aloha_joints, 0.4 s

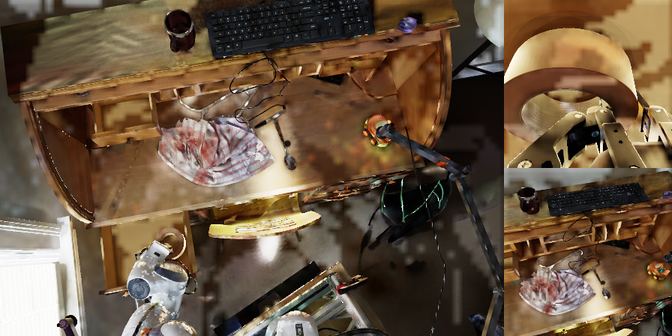R joints 61 55 -27 -124 5 186 63, 518 242 -123, 38 -15 -91, 37 93 0, 26. Camera 291 -42 1385, 19 -12 -98, -54 -84 0
[1.069, 0.966, -0.479, -2.172, 0.079, 3.238, 1.100, 0.29]

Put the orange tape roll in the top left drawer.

[1.076, 0.961, -0.484, -2.172, 0.079, 3.224, 1.099, 0.52]
